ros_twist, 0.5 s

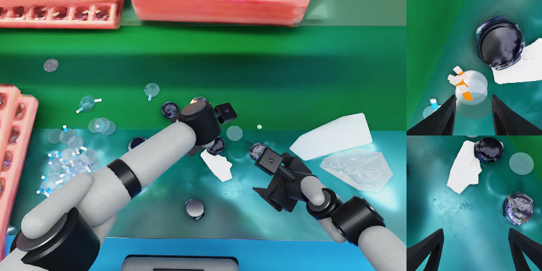R 401 -248 73, 32 53 -79, 85 -52 0, 67. L 496 -78 41, 0 0 -100, -87 -49 0, 37. Camera 257 -121 794, 32 2 -95, 1 -100 -2

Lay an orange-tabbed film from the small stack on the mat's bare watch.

right_twist: {linear: {x: 0.000, y: 0.000, z: 0.000}, angular: {x: 0.00, y: 0.00, z: 0.00}}
right_gripper: {position: 0.069}
left_twist: {linear: {x: -0.004, y: 0.114, z: 0.001}, angular: {x: 0.02, y: 0.01, z: -0.57}}
left_gripper: {position: 0.032}
